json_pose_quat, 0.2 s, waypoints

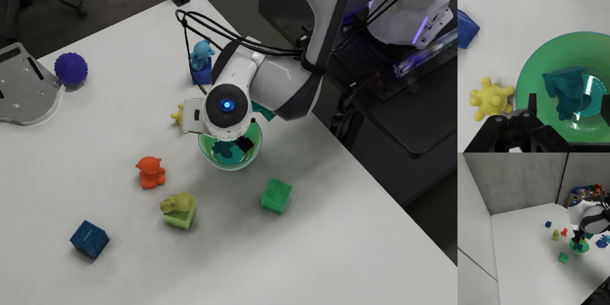R 504 -14 111, -28 -37 -89, -14 93 -34, 65. Camera 858 491 1042, -29 -42 -86, -82 58 0
{"arm": {"position": [0.504, -0.014, 0.111], "rotation": [0.151, 0.046, -0.970, 0.185], "gripper": 0.065}}

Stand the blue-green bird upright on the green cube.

{"arm": {"position": [0.513, -0.007, 0.107], "rotation": [0.147, 0.061, -0.969, 0.190]}}
